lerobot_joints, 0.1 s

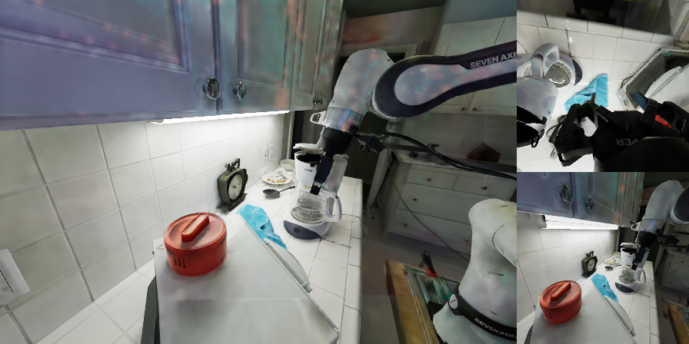R joints 4 -30 -2 -137 5 119 -2, 447 35 275, 19 11 -97, -7 99 10, 88. Camera 396 540 501, 38 -85 -35, -91 -42 3
{"j1.pos": 3.6, "j2.pos": -30.0, "j3.pos": -1.9, "j4.pos": -136.9, "j5.pos": 5.5, "j6.pos": 118.8, "j7.pos": -1.8, "grip.pos": 100}

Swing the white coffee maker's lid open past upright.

{"j1.pos": 3.0, "j2.pos": -30.6, "j3.pos": -0.8, "j4.pos": -137.1, "j5.pos": 3.5, "j6.pos": 118.9, "j7.pos": -0.8, "grip.pos": 54}
